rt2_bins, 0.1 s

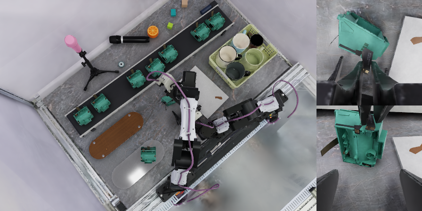R 271 55 40, 100 0 -1, 0 -100 3, 82. L 317 56 101, 43 15 -89, 27 -96 -3, 9. Camera 138 300 1402, 15 -12 -98, -62 -78 0

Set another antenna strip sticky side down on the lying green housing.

0 128 128 128 128 128 128 5 128 128 128 128 128 128 234
